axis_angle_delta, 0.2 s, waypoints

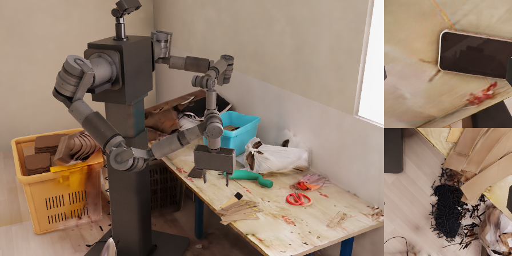R 524 -243 160, -1 26 -97, 100 4 0, 80. L 358 198 143, -2 6 -100, 16 -99 -6, 80. Camera 947 -1675 927, -32 88 -34, 94 34 0

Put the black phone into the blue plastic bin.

right position: 0.0 0.0 0.0
left position: -0.3 -0.9 -1.0; rotation: -0.05 0.05 -1.00 10.6; gripper: 7.9
